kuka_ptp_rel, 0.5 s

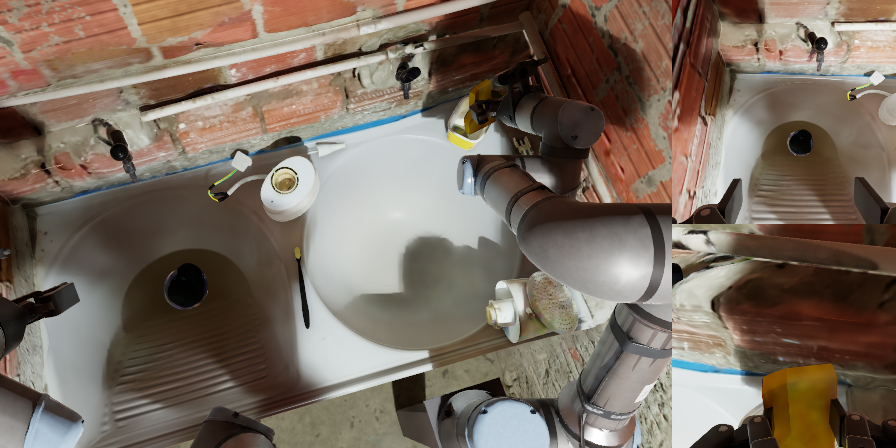R joints -107 -120 -113 3 109 -22, 644 -512 142, 67 14 -73, 20 -98 0, 45. L joints -43 -54 -111 -87 70 42, 372 335 454, 45 -2 -89, 1 -100 2, 88. Camera 118 -20 1201, 30 -9 -95, -28 -96 0

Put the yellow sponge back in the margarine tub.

R: PTP_REL {A1 0.97, A2 -2.49, A3 2.37, A4 -0.69, A5 -1.01, A6 0.29}
R: GRIP(5.2)
